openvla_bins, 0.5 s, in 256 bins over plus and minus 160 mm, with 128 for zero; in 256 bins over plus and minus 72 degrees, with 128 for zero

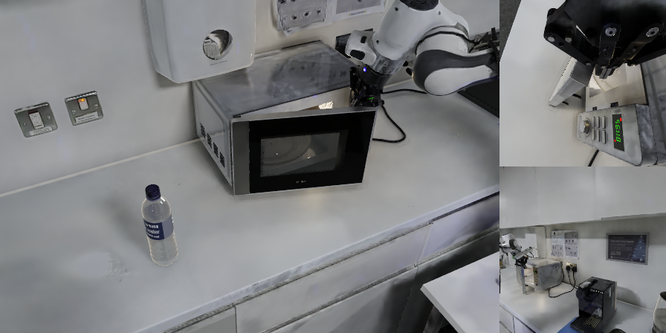R 266 -156 1179, -17 48 86, -41 -83 38, 0. Camera 877, -1 -77 -63

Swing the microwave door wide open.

129 165 82 128 126 126 0
